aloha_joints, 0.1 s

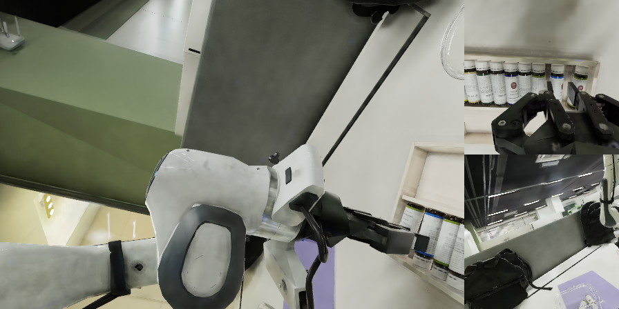R joints -1 28 -14 -136 22 161 15, 462 -161 42, -1 1 -100, 78 63 -1, 26. Camera 228 -420 350, 76 64 -13, 6 -27 -96
[-0.026, 0.482, -0.247, -2.376, 0.385, 2.813, 0.264, 0.31]

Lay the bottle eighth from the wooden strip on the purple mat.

[-0.053, 0.518, -0.215, -2.364, 0.412, 2.849, 0.239, 0.30]
